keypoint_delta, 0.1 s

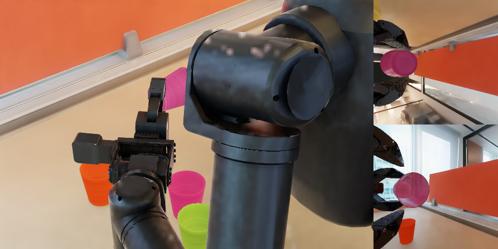R -6 650 1046, -100 0 7, 0 100 0, 92. L -50 654 1037, 8 1 100, 1 -100 1, 59. Camera 878, 0 57 82, 100 0 0

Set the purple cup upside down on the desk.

R525498499495505494505514505 L496498517513557500504474497
